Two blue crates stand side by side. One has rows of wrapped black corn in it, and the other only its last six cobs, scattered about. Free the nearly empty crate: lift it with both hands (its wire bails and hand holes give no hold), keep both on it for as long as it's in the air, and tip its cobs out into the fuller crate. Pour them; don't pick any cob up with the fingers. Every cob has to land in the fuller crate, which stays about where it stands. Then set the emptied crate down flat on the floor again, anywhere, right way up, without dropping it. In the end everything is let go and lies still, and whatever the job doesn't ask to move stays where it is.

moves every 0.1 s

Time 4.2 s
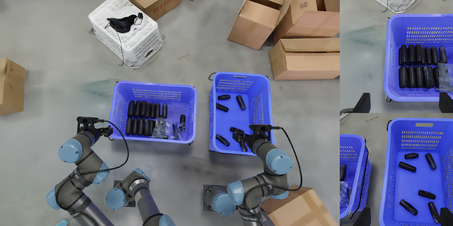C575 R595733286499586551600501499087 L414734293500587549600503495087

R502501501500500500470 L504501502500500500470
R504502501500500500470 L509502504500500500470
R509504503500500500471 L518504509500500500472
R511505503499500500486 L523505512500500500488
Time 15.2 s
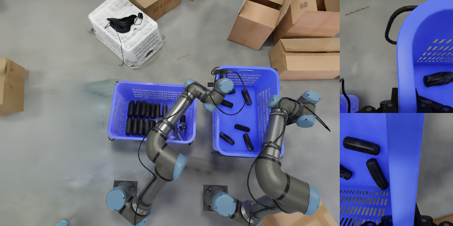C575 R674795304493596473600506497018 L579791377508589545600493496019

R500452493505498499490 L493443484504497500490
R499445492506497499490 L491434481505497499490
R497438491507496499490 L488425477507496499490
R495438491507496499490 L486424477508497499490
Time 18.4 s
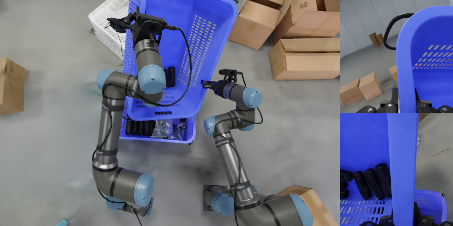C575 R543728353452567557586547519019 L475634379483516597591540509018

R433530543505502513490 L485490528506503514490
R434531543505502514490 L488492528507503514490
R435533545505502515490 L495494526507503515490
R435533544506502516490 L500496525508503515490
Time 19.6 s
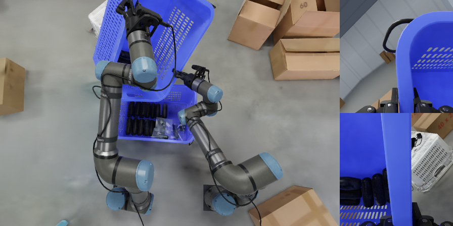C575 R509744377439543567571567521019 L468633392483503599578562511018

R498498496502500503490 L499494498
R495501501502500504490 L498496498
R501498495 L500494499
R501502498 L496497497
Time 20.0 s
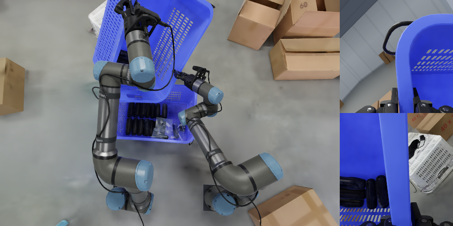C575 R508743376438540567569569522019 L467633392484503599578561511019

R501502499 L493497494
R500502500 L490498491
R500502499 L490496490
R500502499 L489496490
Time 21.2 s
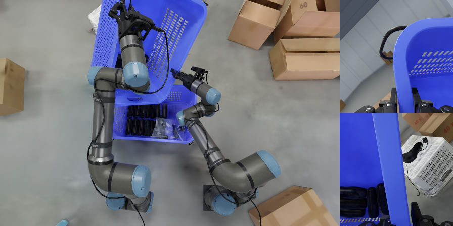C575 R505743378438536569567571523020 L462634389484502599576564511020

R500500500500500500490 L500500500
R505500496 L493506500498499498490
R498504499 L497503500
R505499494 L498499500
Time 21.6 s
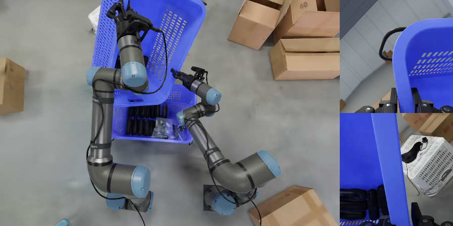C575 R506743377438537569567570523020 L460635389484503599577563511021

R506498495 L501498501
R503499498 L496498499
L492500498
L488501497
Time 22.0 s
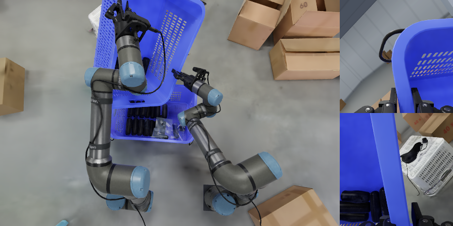C575 R507743376438537569567570523021 L458636389484504599577563510022

L488500496
L488499496
L487499496
R500501499 L490496496
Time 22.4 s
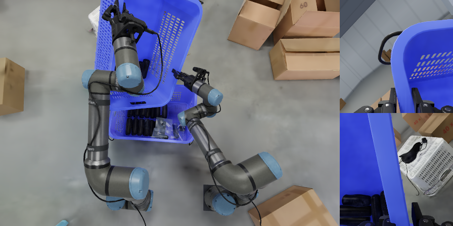C575 R508743376438537569567570523022 L454638389484504599577563510023

L490496497
R500503499 L500492497
R500504499 L501494497
L502490497
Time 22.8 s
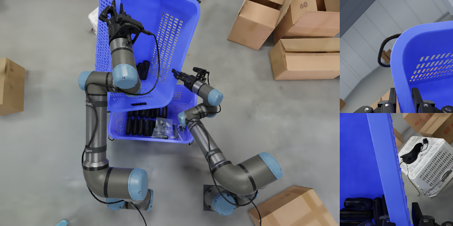C575 R508742376438536569567570524022 L453638388484504599577563510023

R500504500 L501494498
R497506502500500501490 L501493499503500501490
R493507505501501502490 L502492499503501502490
R483512512503502505490 L505491500505502505490
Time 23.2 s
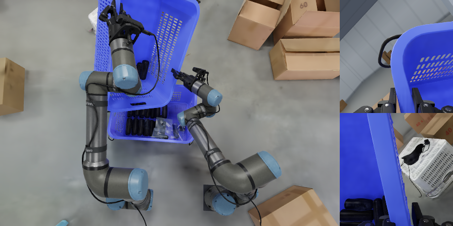C575 R506743377437534570566571524022 L453638388484503599576564511023

R500500500500500500490 L500500500500500500490
R500500500500500500490 L500500500
R507498497 L496505500
R496501502
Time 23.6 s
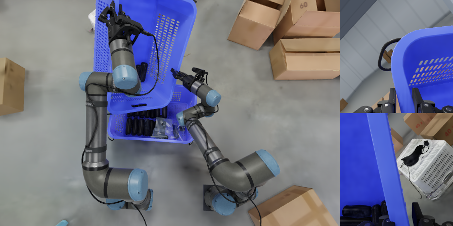C575 R506743378438533571566572524022 L451639388483503598576564511024

hold
L503499500
L503499500
R496502502501500501490 L504498501500501502490
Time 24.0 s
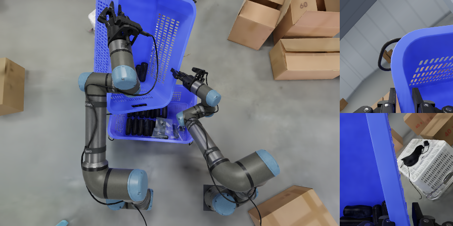C575 R506743378438533571566572524022 L451639388483503598576564511024

R492503504501500502490 L504497501501502503490
R483507511503501505490 L507495501503502506490
R477511515505502508490 L510494501506503507490
R470512519508503511490 L517490495509504510490
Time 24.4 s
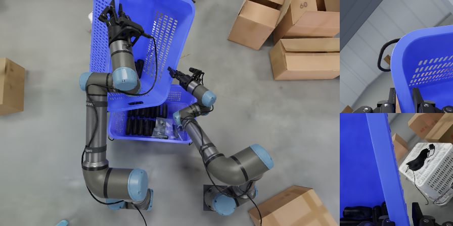C575 R500745382437525574561575526022 L453637388485498599571569513024

R468512519509503513490 L521489490510504512490
R469508516510502512490 L524488480511504513490
R473504513510502512490 L525487474511503512490
R480501508509501509490 L523489472510503509490
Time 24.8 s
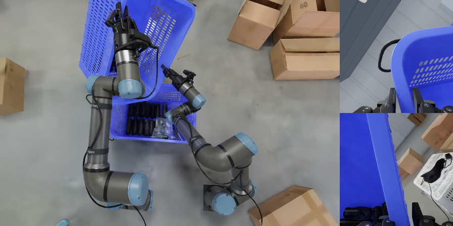C575 R490747388437506578550580534022 L460634381489483598560577520024

R484499506508501508490 L521490474508502508490
R487498503507500506490 L518492474507501506490
R488497502507500506490 L518493474507501506490
R489497501506499506490 L517494474508501506490
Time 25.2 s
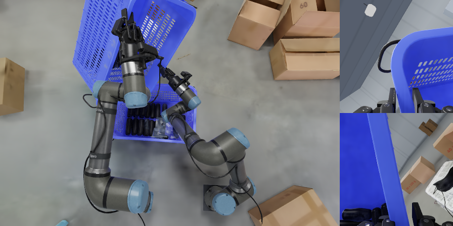C575 R486746389438493578543580541022 L465631372492474596554580526025

R490496501507499505490 L517494473508501506490
R490496500507499505490 L517494472507500506490
R491495500507499505490 L518495472507500505490
R491495499506499505490 L518495471507500505490
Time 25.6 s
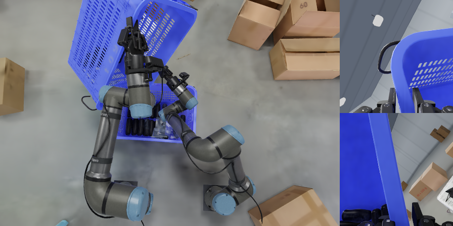C575 R483743389438482576537579549022 L471629363493465594548581534025

R492495500506499505490 L518496471507501505490
R492496499505499504490 L515497477506500504490
R494498500504499503490 L512498483504500503490
R497501500 L508499491503500502490
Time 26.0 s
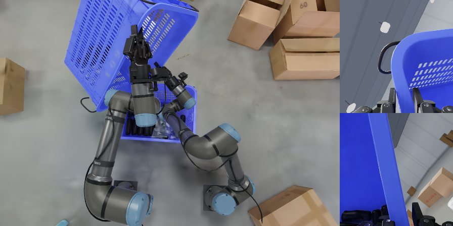C575 R481741389438474574532577554022 L475629355494459591544581539025

R498503500 L505500496
R499503500 L504499499
R499503500 L504499500
R499503500 L504499500
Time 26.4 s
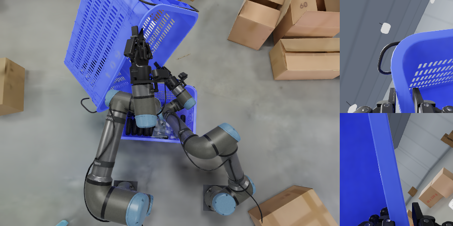C575 R481741389438474574532577555022 L475629355494459591543581540025

R499503500 L503499500
R499503500 L504499500
R499503500 L504499500
R497501500500500501490 L506499494
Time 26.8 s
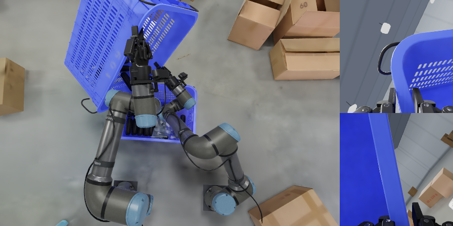C575 R481741389438474574532577555023 L475629355494459591543581540025

R496500500501500502490 L508499489503501501490
R494496499504499504490 L515499477506500504490
R493493499507498505490 L519499470508499506490
R491490498509497506490 L524500462509499507490
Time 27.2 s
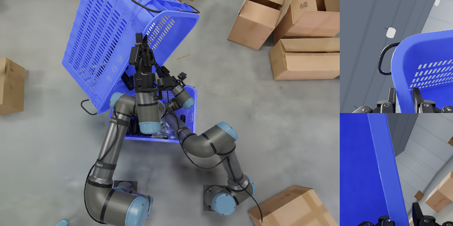C575 R480738388439466571527575560023 L479628346495452588538580546025

R490489497509497506490 L523501462509498506490
R490489497509497506490 L525503461510498506490
R490489497509497506490 L525504462510498507490
R491490498509496506490 L526507464510498507490
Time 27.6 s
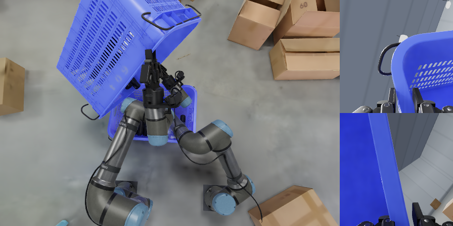C575 R477733387439452564519569570023 L487629332497442581530577557025

R491490498508496506490 L527508466509497507490
R491490497508496506490 L526509467509497506490
R492491498507497505490 L525510470509497506490
R493494498506497504490 L519508478507498505490
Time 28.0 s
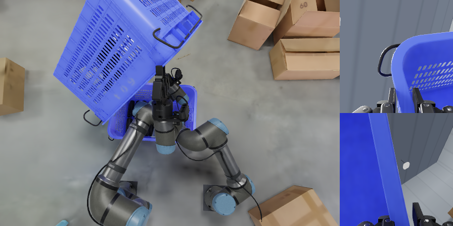C575 R474728385441441555510562578023 L495632321497433574522572566025

R495497499504498502490 L515506485505499504490
R497501500 L508504493
R498503502 L507503497
R499503502 L505502500
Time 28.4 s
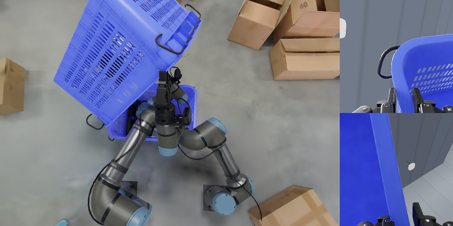C575 R473727385441439552508560580024 L497633318498430572519570568025

R499503502 L504501500
R499503502 L504501501
R499503502 L504501501
R499503502 L504501500
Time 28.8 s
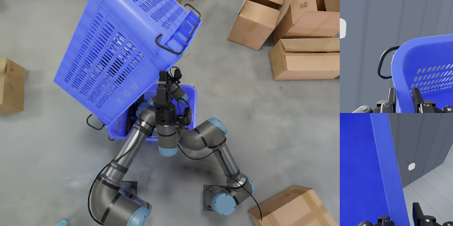C575 R473727385441439552508560580024 L497633318498430572519570568025

R499503502 L504501501
R499503502 L504501501
R499503502 L504501501
R499504501 L504501501
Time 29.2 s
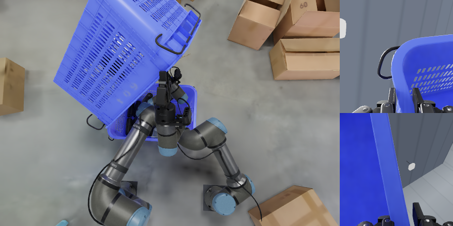C575 R473727385441439552508560580024 L497633318498430572519570568025

R499504501 L504501501
R499503502 L504501501
R499503502 L504501500
R499503502 L504501500
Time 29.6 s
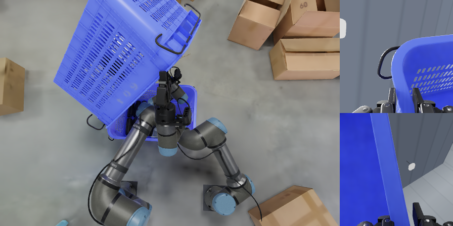C575 R473727385441439552508560580024 L497633318498430572519570569025

R499504501 L504501501
R499504502 L504501501
R499504502 L504501501
R499503502 L504501500
R499504502 L504501501
R499504502 L504501501
R499504502 L504501501
R499503502 L505501500
R499503502499500501490 L506501500
R499501502499500502490 L510501500500501502490
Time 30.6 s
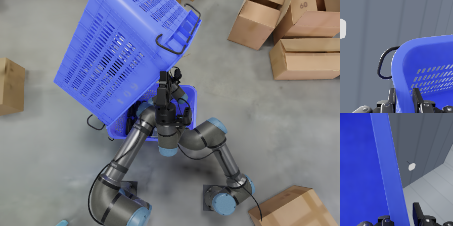C575 R473726385441438552508560580024 L498633318498430572519570568025

R499501502499501503490 L512501500500502504490
R499500501499501504490 L517501501499502505490
R499500501499501505490 L519501500499502506490
R499497501499501507490 L522501499500502507490
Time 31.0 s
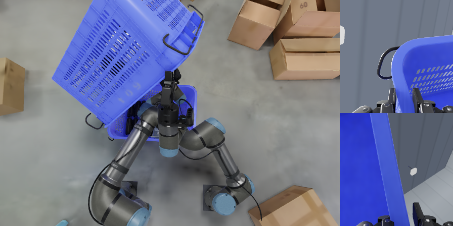C575 R474725385446435553505560580024 L502633317503431572516572568025

R498497501498502507490 L524503499500502508490
R498497501498502508490 L526504499500502509490
R497498501499501508490 L526505499499502509490
R498497501499501508490 L525506499500503509490
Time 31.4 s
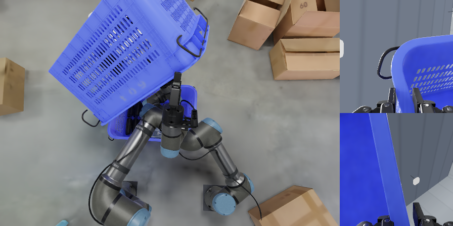C575 R473722385454430554500561579025 L509633317511432572510573567025

R497499501499501508490 L525507499500503509490
R496499500499502508490 L524508498500503509490
R496498500499502508490 L524508498500502509490
R496499500499502507490 L522509497500502509490
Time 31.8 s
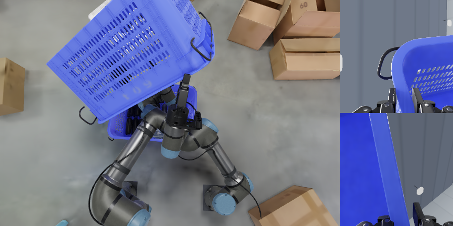C575 R473720384463426556496561579025 L517635316520434572504574567025

R496498500499501507490 L522509497500502509490
R496500500499501507490 L520511498499502508490
R496500500499501506490 L517509498499502507490
R496501500499501505490 L513508498499502505490
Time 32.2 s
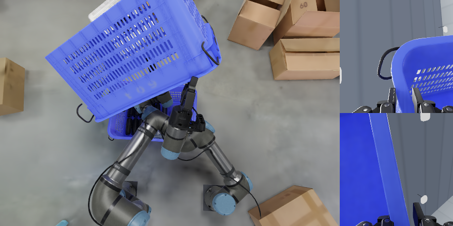C575 R472719384470423557492561579025 L522637315527436572498574567025

R496502501499500503490 L511507498500502505490
R497503501499500502490 L509506499500501503490
R497502501 L507505499
R497504501 L505503501
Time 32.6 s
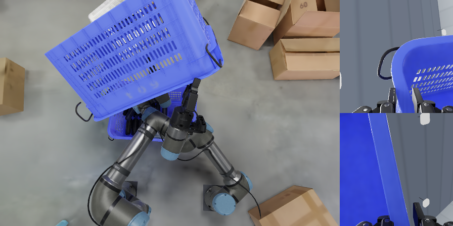C575 R472718384473422557490561578025 L524639314530437572496574567025

R497504501 L504503501
R497504501 L504503501
R497504501 L504503501
R498504501 L504503501
R498504501 L504503501
R498504501 L504503501
R497503502 L504503501
R497503502 L504503501
R498504502 L503501501499502501490
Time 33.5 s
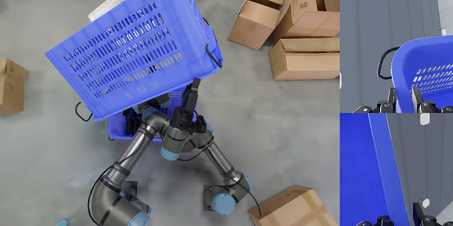C575 R472718384473422557490561578025 L524639314530437572496574567025

R499505501499501499490 L501500501
R501505501498503498490 L497496501498503500490
R502504501497504498490 L495494501498504499490
R503502500496505497490 L490488501497506498490
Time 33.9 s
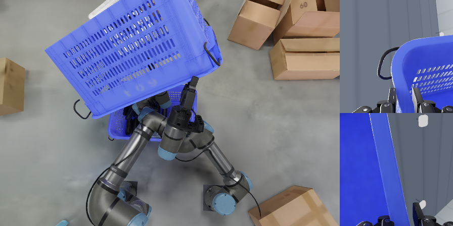C575 R473719384474424559494563578024 L522637315532439573499576565025

R505503500495505497490 L487486502496506497490
R506503498493506495490 L483482503494507496490
R507504498492507495490 L481481505493508496490
R507505496491508494490 L478478508493509495490
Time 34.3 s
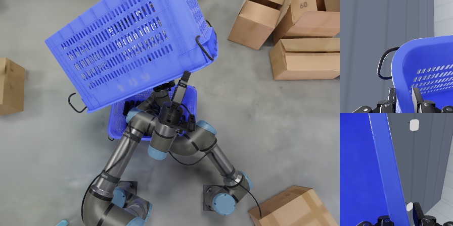C575 R476720383475430567503569572025 L515630317535443574509581558025

R507505495491508495490 L478478511492509495490
R507506492490507494490 L479478513491508495490
R506505491490507495490 L480479514491507496490
R506507489490506494490 L481480516491506496490
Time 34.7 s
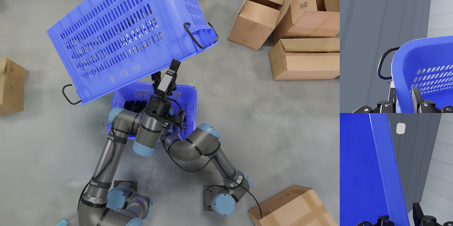C575 R479721380478440577514576563025 L506623322538449577519586548024

R506507488490506495490 L481481518490506495490
R506508486489504495490 L483483519489506495490
R506508485489504495490 L484484520489505495490
R506509483488503495490 L487486521489504496490
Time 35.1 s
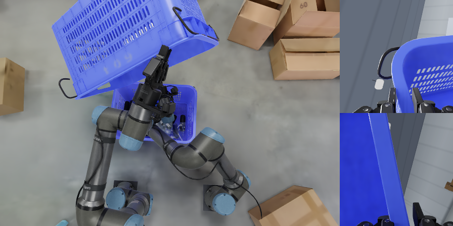C575 R482724375479453585523583551024 L499617329540458581527590534024

R507508481488503495490 L488487522489504496490
R508509480488502495490 L490490524489503496490
R508510479488502495490 L492492525489502495490
R508510478488501495490 L494495525489501495490
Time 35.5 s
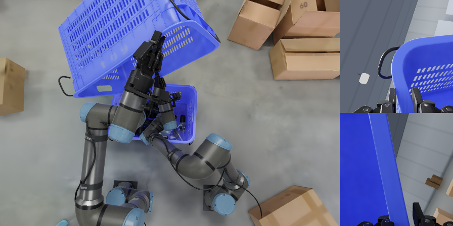C575 R485726368479467592529588538024 L495613337540467586533592520024

R509510477488500495490 L494496525489501495490
R511509477488499495490 L495498525488501496490
R511509476488499495490 L497499525488500496490
R513508475488499495490 L497502524488499496490
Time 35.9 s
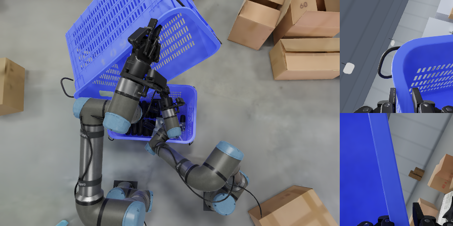C575 R489729359477482596535591525024 L492612346538478590539592506024

R515507474488499494490 L497503523489499495490
R517505474489498494490 L497503520489499494490
R518504474489498494490 L496504519490499494490
R516503476491498494490 L497505516491499495490
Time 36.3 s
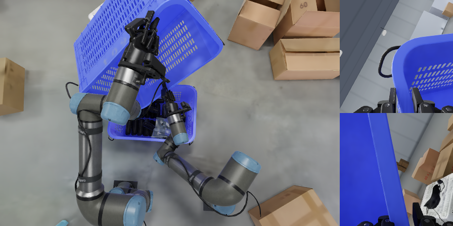C575 R496731350474498597541590513024 L490612352534487593546589495024

R515502478492499494490 L498505514492500495490
R513501484494499496490 L499504511494500496490
R512501487495499497490 L499504509495500496490
R508501492497499498490 L500504506497500498490
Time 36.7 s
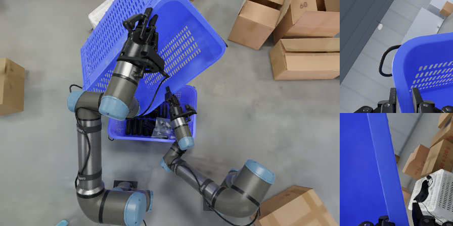C575 R501731344473506596546589507023 L489613355533492594550586489023

R506501494498500498490 L501503505497500498490
R502501497 L502503504
R501501498 L502502504
L502502503
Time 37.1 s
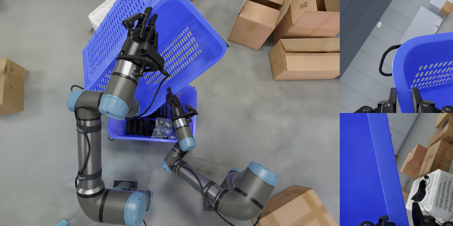C575 R502731343474508596547588506023 L489614356532494594551585488023

L502502503
L502502502
L502501502
L502501501
L502501501
L501501501
hold
R500500500500499499490
L501501501500500499490
R500500500501499497490 L501501501501500497490
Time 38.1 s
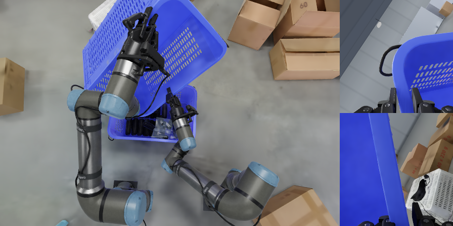C575 R502731343473508596547588506022 L489614356533493594552585488023

R500500500501499495490 L501501501502499495490
R499500500502498493490 L501501501502499494490
R499501500502498493490 L501501500502498493490
R500500500503498493490 L501501501502498493490
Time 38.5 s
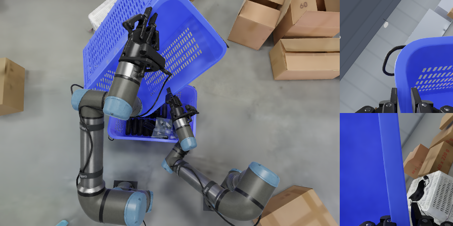C575 R501731343472508596554584509019 L489614356530488595559581492020

R500501500502498493490 L502501501502498493490
R499501500502498494490 L502501501501499494490
R499502500501499494490 L501502501501499495490
R500501500501499496490 L501502501501500496490
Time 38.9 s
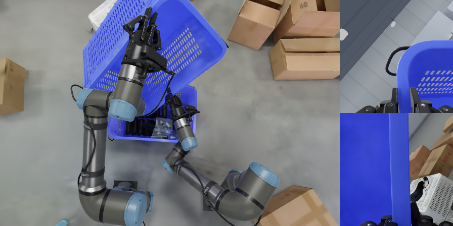C575 R501731343471507595560579512018 L489614356527484595564576495018

R500502501501499497490 L502502501
L502501501
L502502502
L502502502
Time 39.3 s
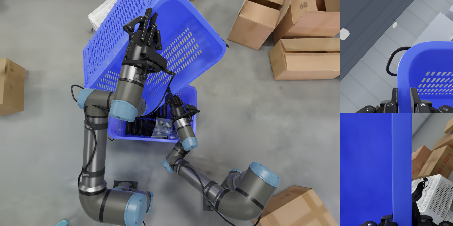C575 R501731343470507595561578513017 L489614356527483595565575495018

L502502502
L502502502
L502502502
L502502501
L502502501
R501501498499500499490 L503502503
R503501497 L504502504499500499490
R510500493497501498490 L507503507497500498490
R514499490496501498490 L508503508495501498490
R521497485493501496490 L510503510494501497490
